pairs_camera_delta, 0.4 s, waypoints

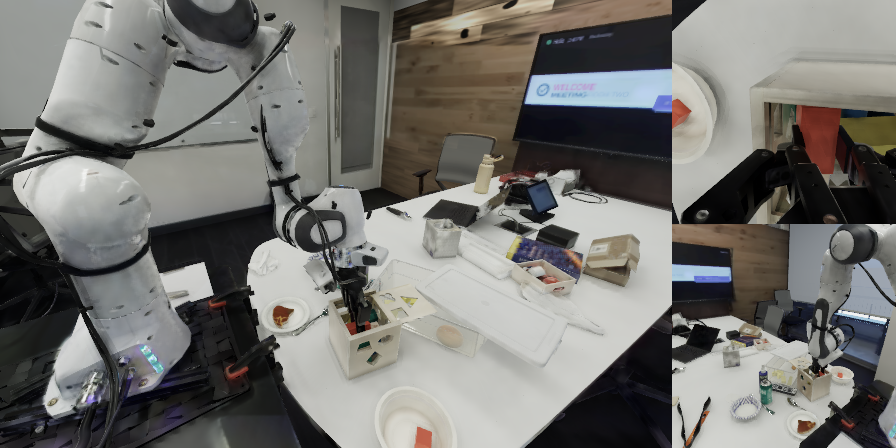R 54 251 672, 12 97 21, -35 -16 92, 29. Camera 649, 0 -90 -44

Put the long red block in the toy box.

position x=-2 y=+20 z=+7 rotation rx=+0.2 ry=+0.1 rz=+0.5 grip=-29
